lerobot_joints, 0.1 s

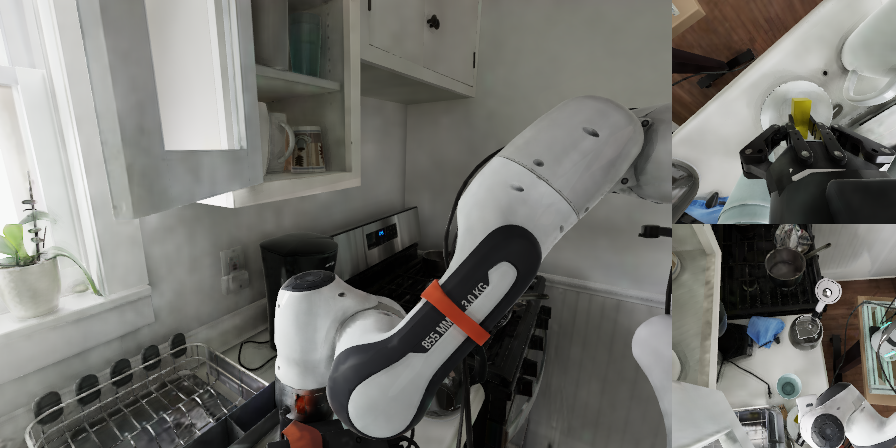R joints 52 12 -8 -125 2 141 71, 408 397 61, 3 5 -100, 47 88 5, 29. Camera 86 616 566, 72 -65 -22, -67 -74 -2
{"j1.pos": 52.0, "j2.pos": 12.1, "j3.pos": -8.2, "j4.pos": -125.3, "j5.pos": 2.4, "j6.pos": 140.5, "j7.pos": 71.0, "grip.pos": 33}

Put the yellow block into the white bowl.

{"j1.pos": 51.7, "j2.pos": 14.8, "j3.pos": -7.9, "j4.pos": -125.9, "j5.pos": 3.3, "j6.pos": 143.9, "j7.pos": 70.2, "grip.pos": 0}
